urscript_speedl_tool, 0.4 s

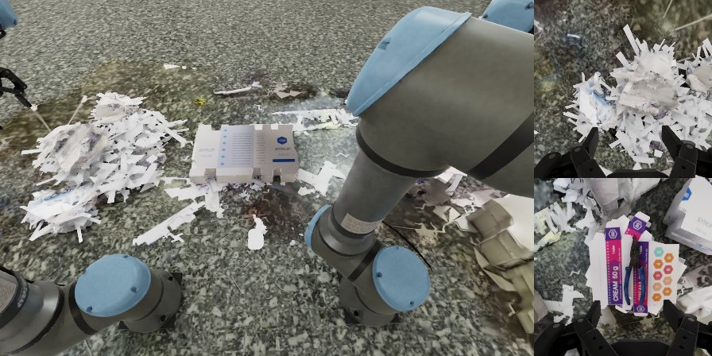R 503 466 563, 0 100 0, 94 0 -34, 88. L -685 464 522, 0 100 0, 32 0 95, 88. Camera 744, 0 82 57, 100 0 0

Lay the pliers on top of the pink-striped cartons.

halt
